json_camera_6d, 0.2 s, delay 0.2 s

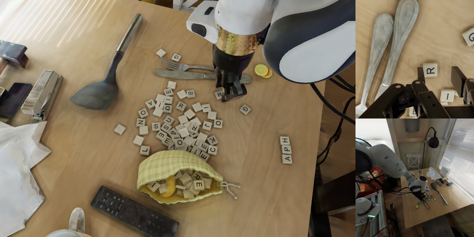R 106 -66 602, 1 46 89, 25 86 -44, 39. Camera 539, -1 -45 -89
{"arm": {"position": [0.106, -0.066, 0.602], "rotation": [0.968, -0.228, 0.102, 0.249, 0.860, -0.445], "gripper": 0.039}}

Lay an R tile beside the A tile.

{"arm": {"position": [0.101, -0.061, 0.617], "rotation": [0.959, -0.256, 0.121, 0.283, 0.854, -0.436], "gripper": 0.040}}
